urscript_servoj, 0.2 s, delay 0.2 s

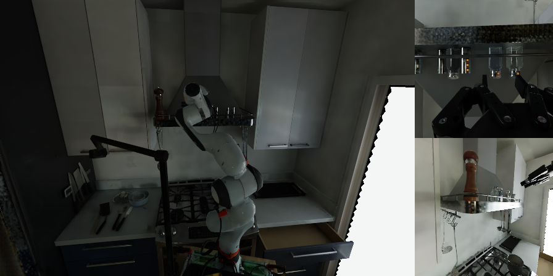R joints 21 -41 18 -96 -15 121 27, 314 289 896, 89 26 -37, -27 96 2, 52. Camera -803 -41 1051, 94 20 -29, 21 -98 1
servoj([0.3639, -0.7159, 0.3105, -1.6795, -0.2621, 2.1185, 0.4651])
rq_move(104)

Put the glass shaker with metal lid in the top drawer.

servoj([0.3697, -0.5172, 0.3488, -1.5182, -0.2675, 2.1994, 0.4138])
rq_move(103)
